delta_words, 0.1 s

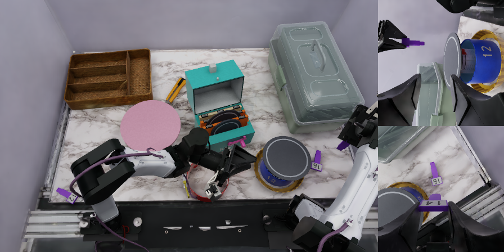R 462 695 345, 35 77 54, 84 -1 -54, 37. L 173 778 294, 92 11 -37, -17 98 -12, 41. Camera 956, -1 88 48, 100 1 0

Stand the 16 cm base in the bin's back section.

R right 0 close 37 L right 28 down 41 away 14 tipaway 5 cw 1 tipright 4 open 1
